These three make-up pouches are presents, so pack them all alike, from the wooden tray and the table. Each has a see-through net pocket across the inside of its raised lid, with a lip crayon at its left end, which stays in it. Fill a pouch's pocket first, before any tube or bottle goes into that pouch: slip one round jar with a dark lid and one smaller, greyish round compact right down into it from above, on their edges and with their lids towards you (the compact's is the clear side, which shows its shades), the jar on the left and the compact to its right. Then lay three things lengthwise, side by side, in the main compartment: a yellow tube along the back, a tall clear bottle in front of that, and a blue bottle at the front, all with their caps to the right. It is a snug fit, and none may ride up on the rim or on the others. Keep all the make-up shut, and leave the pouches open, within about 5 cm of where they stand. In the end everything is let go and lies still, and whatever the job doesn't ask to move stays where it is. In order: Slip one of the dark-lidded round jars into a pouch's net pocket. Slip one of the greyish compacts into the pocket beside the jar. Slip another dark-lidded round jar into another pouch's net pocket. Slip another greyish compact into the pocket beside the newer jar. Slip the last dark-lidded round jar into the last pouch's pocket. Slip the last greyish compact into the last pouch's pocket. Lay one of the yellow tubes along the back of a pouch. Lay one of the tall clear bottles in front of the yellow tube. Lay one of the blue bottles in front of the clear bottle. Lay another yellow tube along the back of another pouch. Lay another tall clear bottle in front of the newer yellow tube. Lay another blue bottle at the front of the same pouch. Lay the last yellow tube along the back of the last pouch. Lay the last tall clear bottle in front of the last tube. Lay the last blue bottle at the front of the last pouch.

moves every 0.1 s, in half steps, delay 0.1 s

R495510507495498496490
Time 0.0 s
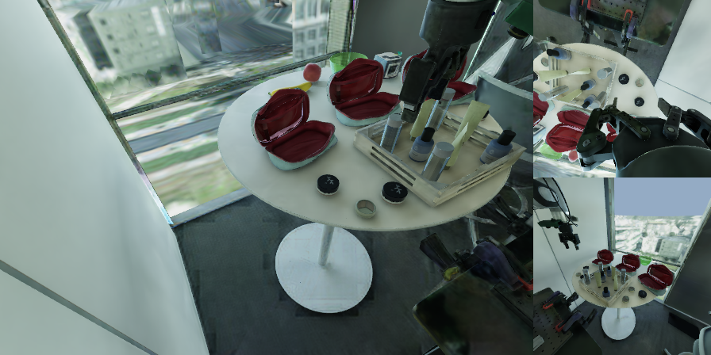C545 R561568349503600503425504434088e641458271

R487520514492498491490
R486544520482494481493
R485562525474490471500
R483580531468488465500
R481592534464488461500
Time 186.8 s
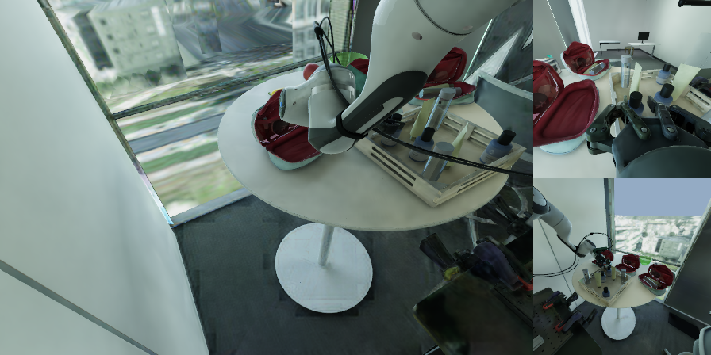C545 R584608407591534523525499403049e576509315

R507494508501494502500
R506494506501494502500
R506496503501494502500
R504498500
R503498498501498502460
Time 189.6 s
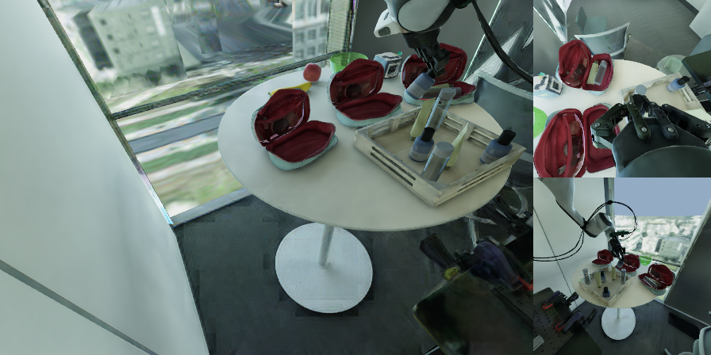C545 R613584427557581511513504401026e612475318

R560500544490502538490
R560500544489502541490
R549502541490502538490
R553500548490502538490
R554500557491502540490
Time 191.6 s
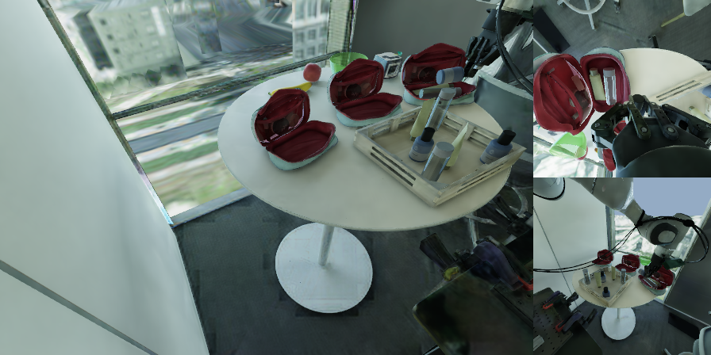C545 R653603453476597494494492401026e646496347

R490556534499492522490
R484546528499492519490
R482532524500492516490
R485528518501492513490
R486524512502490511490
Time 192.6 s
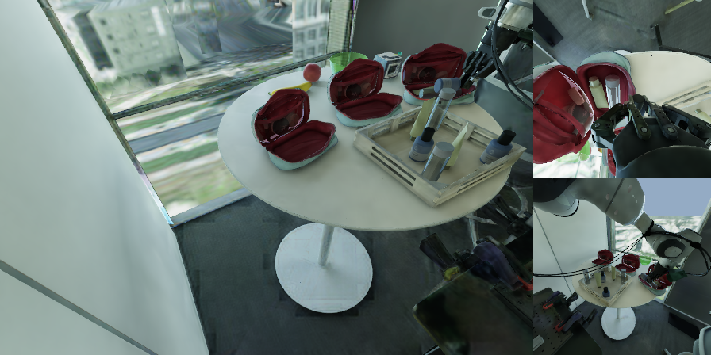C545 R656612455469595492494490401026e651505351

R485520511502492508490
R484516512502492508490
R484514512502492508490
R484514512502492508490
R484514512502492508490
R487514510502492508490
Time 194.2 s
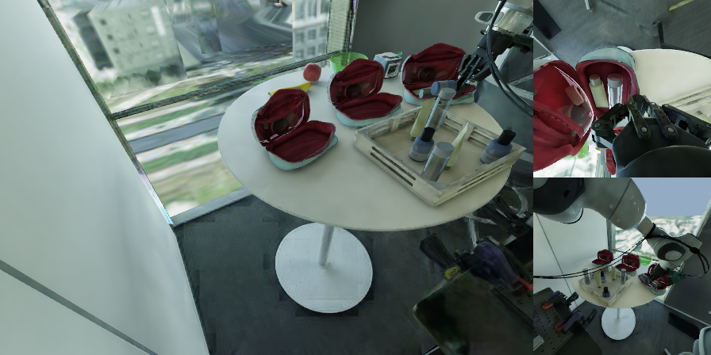C545 R654615456465593491498490401026e651509353

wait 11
R500504504
R501510509
R501522513
R500534516502502499490
R501542525
R500544532
R499536535
R500534539
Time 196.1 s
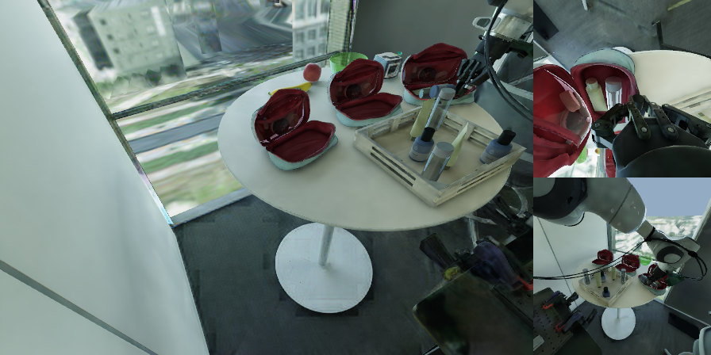C545 R654618456465593491497489401026e651511354

R500534539
R500534539
R499530535
R501530530
R502532524
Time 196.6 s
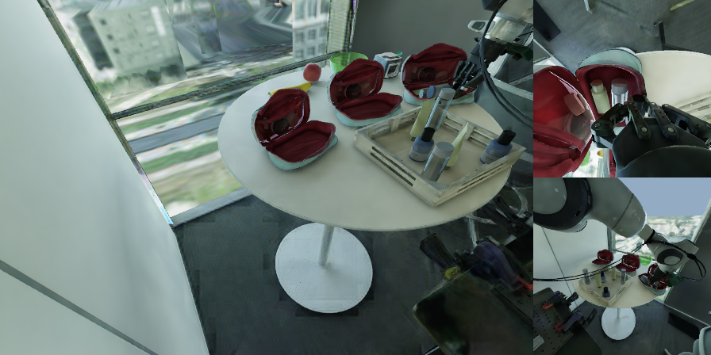C545 R654621459466594492497490401026e651515355

R505532520
R504530519
R504530519
R504530519
R504530519
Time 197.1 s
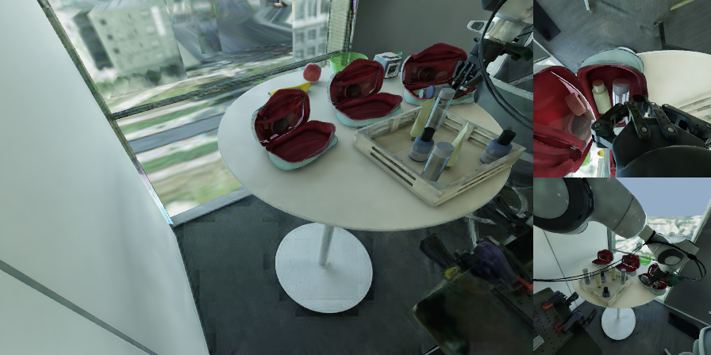C545 R654621460466594491497490401026e652517356

R504530519503500501514
R504530519503500501506
R504530519503500501506
R504532519
R502530515
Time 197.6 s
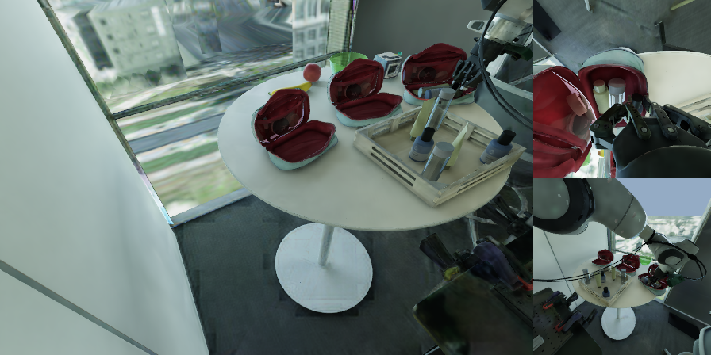C545 R654621460466594492497490401031e652517356

R504528514
R504528511
R505526509
R506526506
R506526506
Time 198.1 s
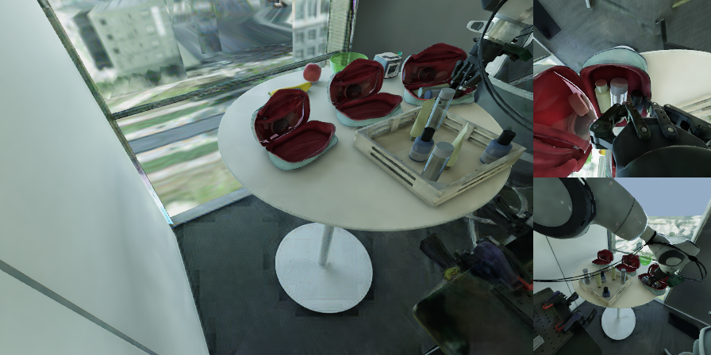C545 R653621461464593492497490401031e653518356

R506526506
R506526506
R506514503
R508504498
R510482494502502499500
R513458490
R505444465504504507500
R497430439505504513500
R491432436504504514500
R474430416506502518500
R463434401508502521500
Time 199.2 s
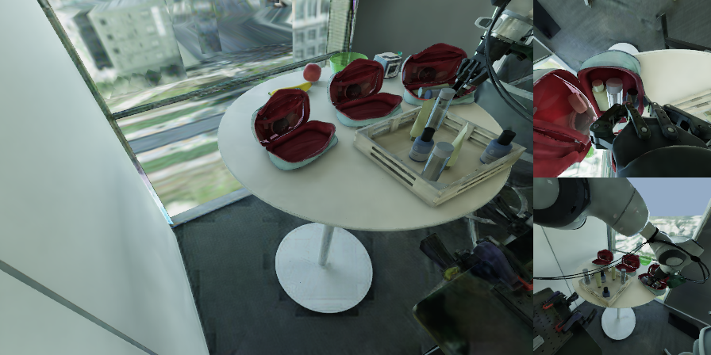C545 R654617457459591494493491401031e654510353

R459442397508502521500
R457444386508502521500
R458444379509502520500
R460446382511502519500
R460446380510504517530
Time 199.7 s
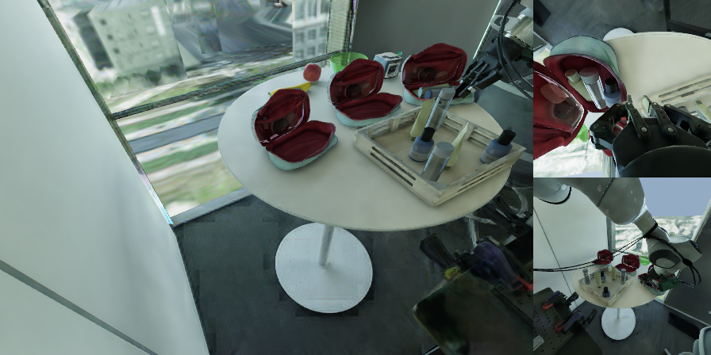C545 R648613444448585499491493401031e655496345

R461444377510504517530
R464446382511504515526
R463446380511506515517
R463446380512508514507
R463448385511506512500
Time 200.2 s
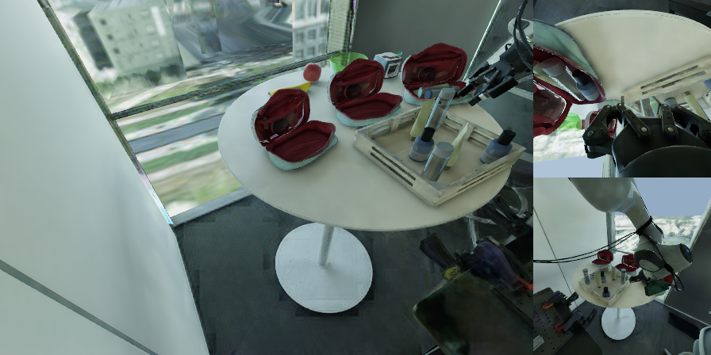C545 R641609428439579504486494401061e655484336

R464448382511506512500
R464448382513508511500
R467450387513508511500
R468452385512508509500
R468452385512508509500
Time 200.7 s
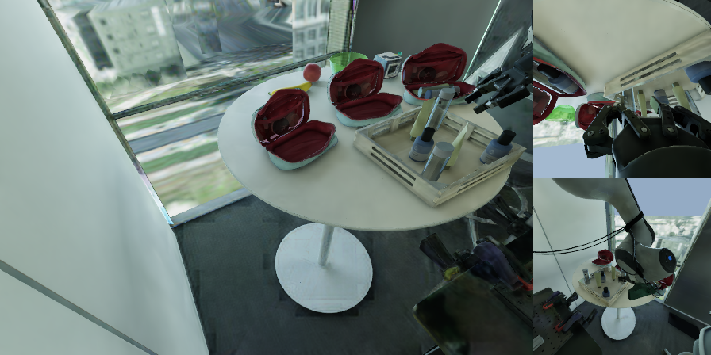C545 R635606412432573510480495402061e654474325

R469452391512508509500
R470450388513508506500
R471448387512508505500
R474448391511508503500
R473450389511510503500
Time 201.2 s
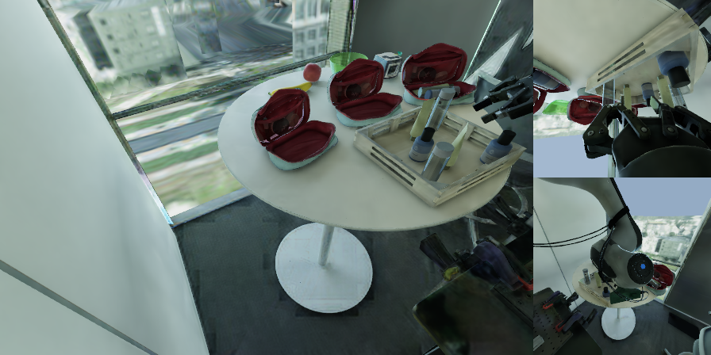C545 R630602396428568516474495404061e651467313

R471452390511510503500
R471456394510510501500
R479462415511506498500
R478470430511506498500
R476476442511504498500
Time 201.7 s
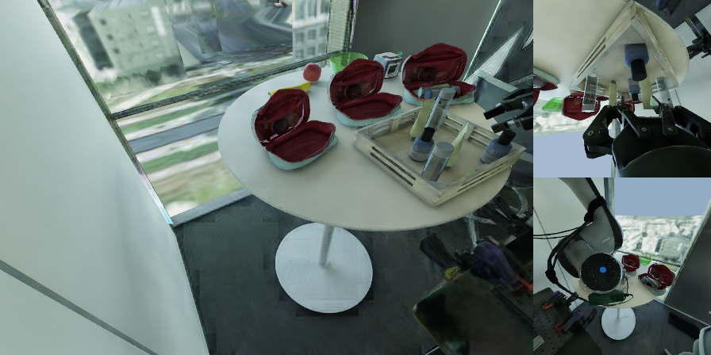C545 R625598382428566521468495405061e648462301

R474482448511504498500
R475486452509502499500
R478486457509502499500
R484484468510500497500
R483486475510500497500
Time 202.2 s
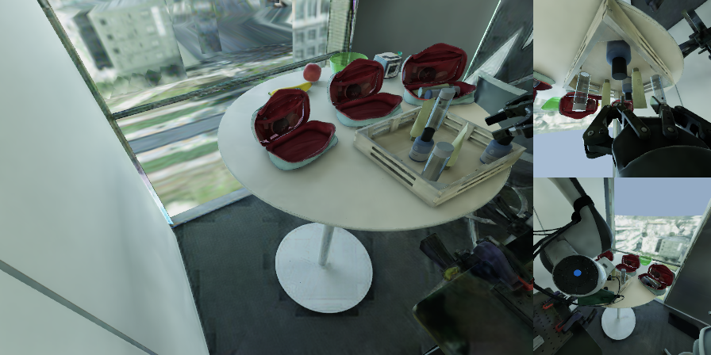C545 R622598376427564524465495406061e646460296

R481486479510500497500
R477488481510498497500
R477490481510498497500
R481488483510498497500
R488486484508498498500
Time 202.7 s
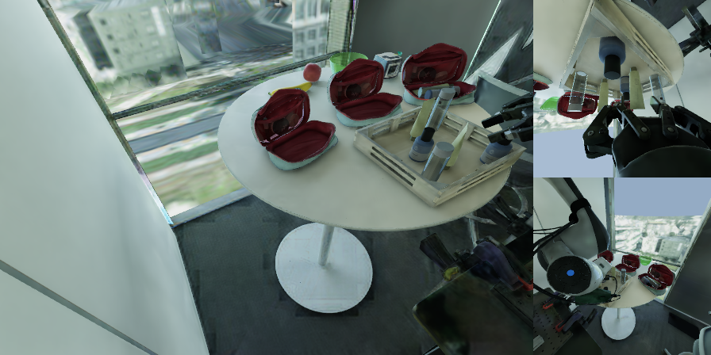C545 R619599375428564525464496407061e645460295

R494486485508498498500
R496484486508498498500
R496484486508498498500
R496484486510498497500
R496484489508498498500
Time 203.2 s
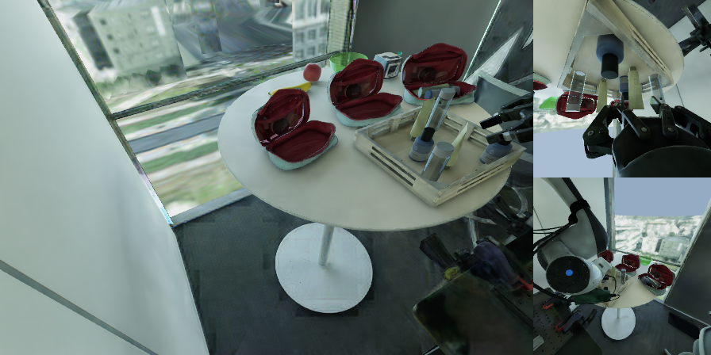C545 R618599374428564525464497407061e645460294

R498486492505498497500
R500490496
R500494500
R500500500
R501504502
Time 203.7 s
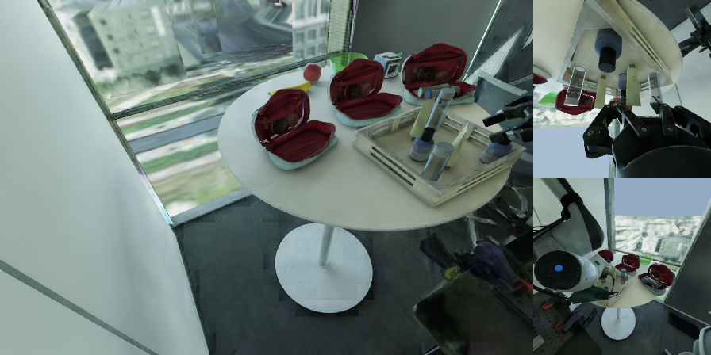C545 R617597373428564527465500406061e644459290

R501506502
R501506502
R501506502
R501506502
R501506502
R501504502
R501504502
R500502504
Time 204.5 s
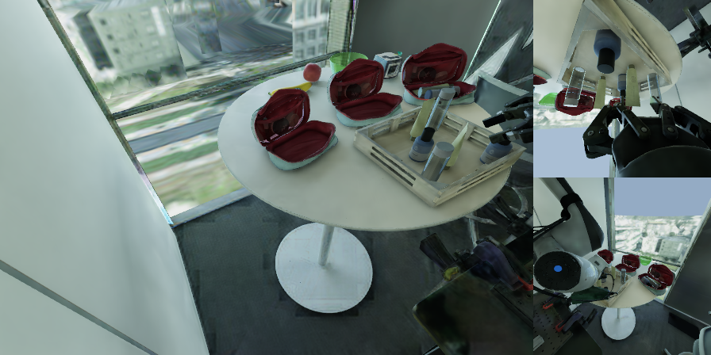C545 R618597373428564526465499406061e644459290

R500500504
R501498506
R500498504
hold
hold
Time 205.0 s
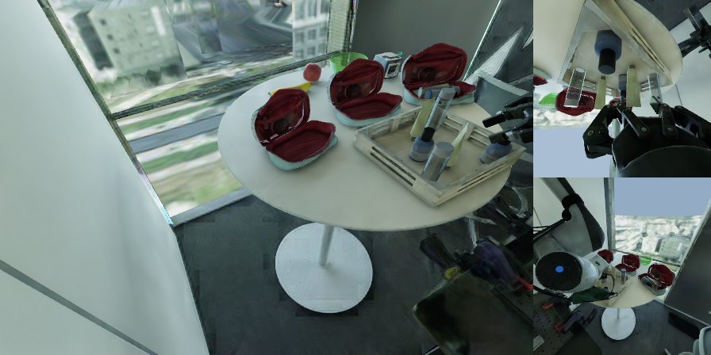C545 R618597373428564526465500406061e644459291

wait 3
R498508504
R495516507500496500500
R485526513
R476536519500494500500
R470540520502494499500
R466538522
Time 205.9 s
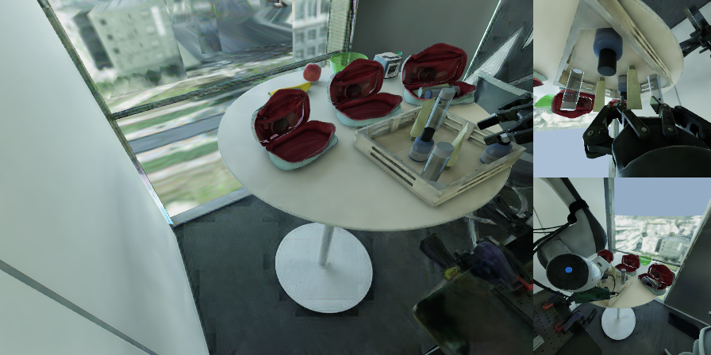C545 R615601374428565523468498405061e644460296

R468532521
R472526519
R477520516
R480516514507500500500
R484512512507500500500
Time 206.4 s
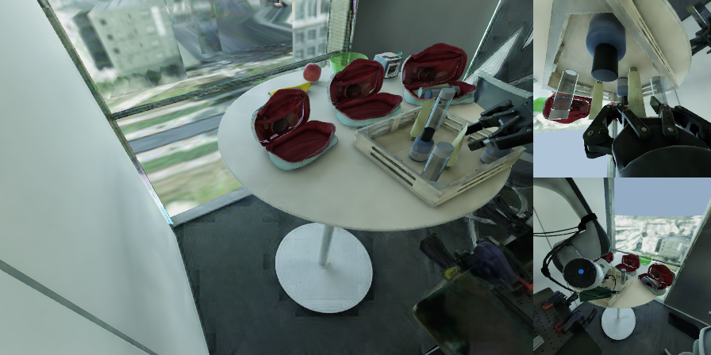C545 R611605376427565522469497405061e644462303

R484510509507502500500
R482506506
R483504503
R488502503
R492502502
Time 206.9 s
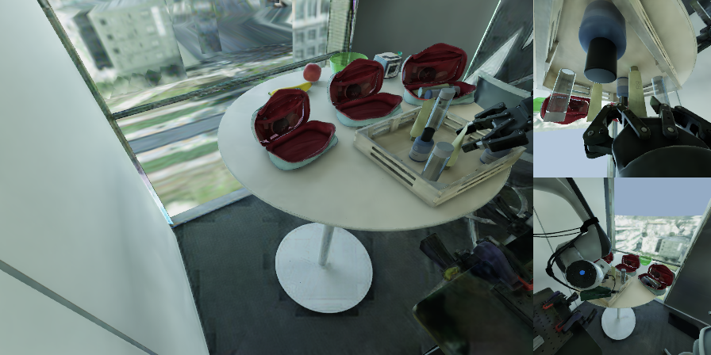C545 R608606377427565522469497405061e644463305

R495502503
R497500502
R497500502
hold
R498500497502500499460
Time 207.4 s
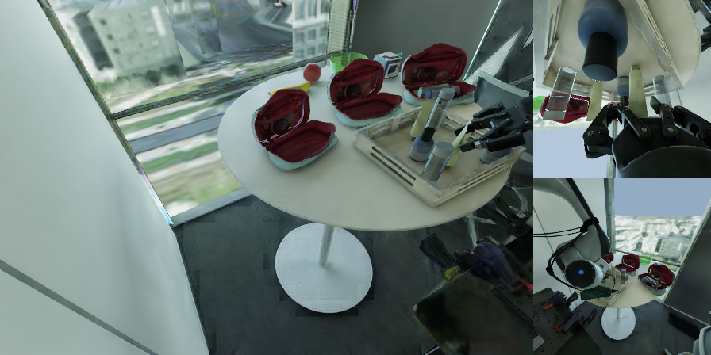C545 R608606378427564524468499405061e644463305

R500500496500500500460
R501500495500500500460
R502500496500500500460
R502500496500500500462
R502500496500500500462
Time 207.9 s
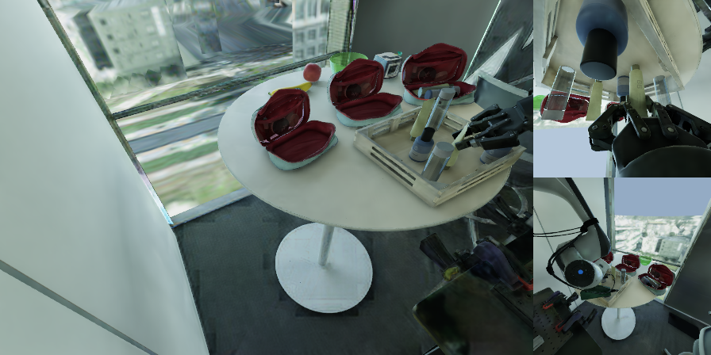C545 R607606378427564524469500405038e644462304

R502500496500500500462
R502500496
R502500496
R502500496
R502486492
R501472486
R497442495500500493490
R490414506504498486490
R483390535506496474490
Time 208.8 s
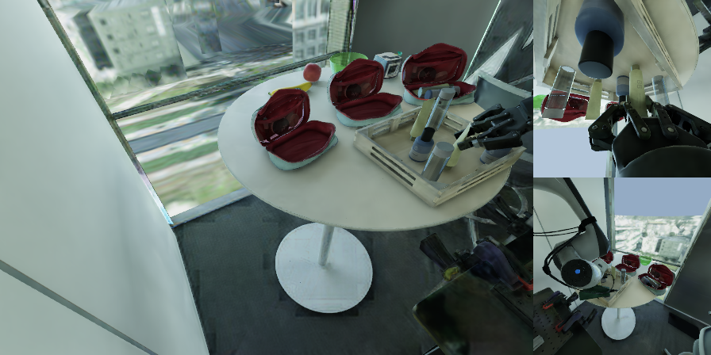C545 R608604377429565525468501405038e642461299

R476374553508496463490
R466368566511496455490
R457366573513496451490
R455368577513496451490
R456374579514498453490
